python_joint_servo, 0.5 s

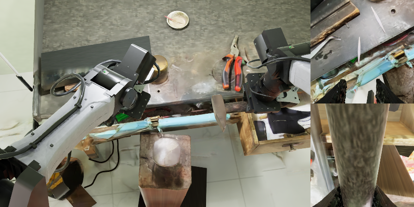R joints 7 105 75 -56 -8 96, 340 -244 56, 4 15 -99, -100 0 -4, 29. L joints -37 113 90 -50 -10 -4, 374 69 90, 34 -4 -94, -50 -85 -15, 33. Camera 25 30 836, 41 -3 -91, -11 -99 -1
right.servo_j([0.119, 1.835, 1.303, -0.973, -0.142, 1.683])
right.gripper.move(0.029)
left.servo_j([-0.640, 1.965, 1.571, -0.865, -0.181, -0.061])
left.gripper.move(0.033)

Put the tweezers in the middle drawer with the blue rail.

right.servo_j([-0.078, 1.797, 1.266, -0.964, -0.148, 1.461])
right.gripper.move(0.000)
left.servo_j([-0.415, 2.098, 1.724, -1.020, 0.001, 0.605])
left.gripper.move(0.027)
